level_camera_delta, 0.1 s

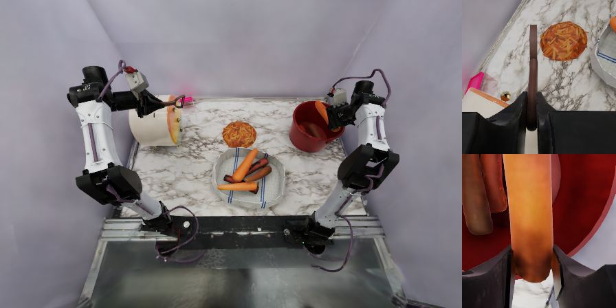R 478 673 536, -1 86 51, 94 -17 31, 37. L -253 493 490, 82 31 49, 44 20 -87, 10. Camera 853, 0 87 49, 100 0 0

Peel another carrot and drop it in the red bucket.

R502503505500503501463 L516508481484505485490
